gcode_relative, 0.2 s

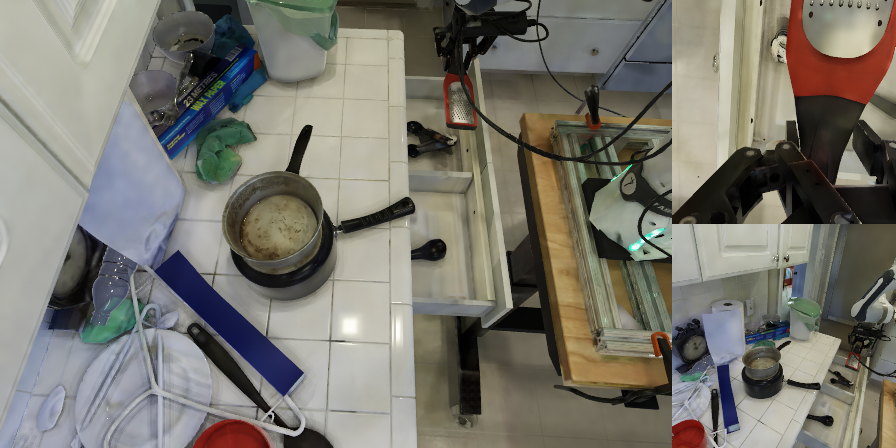R 310 -353 54, -1 3 -100, 99 14 0, 44. Camera 526 433 755, 3 -46 -89, -100 -7 0

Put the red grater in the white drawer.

G91 G1 X0.0 Y1.5 Z-0.4 A0.2 B0.1 C0.1 S6.8
